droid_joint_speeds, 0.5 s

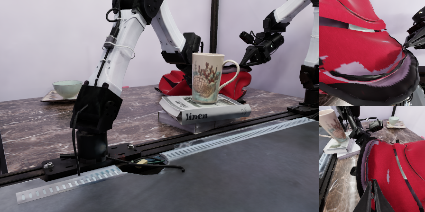R joints -10 85 54 -64 -59 -93, 252 -307 145, 14 85 -51, 98 -19 -5, 8. L joints -62 126 81 14 10 -39, 258 -140 83, 25 -83 -50, -57 -54 62, 0. Camera -552 563 269, 83 -49 -25, -51 -86 -1

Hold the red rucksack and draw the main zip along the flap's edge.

[0.00, 0.00, 0.00, 0.00, 0.00, 0.01, 1.00, -0.01, 0.00, 0.00, 0.01, -0.01, -0.01, 1.00]
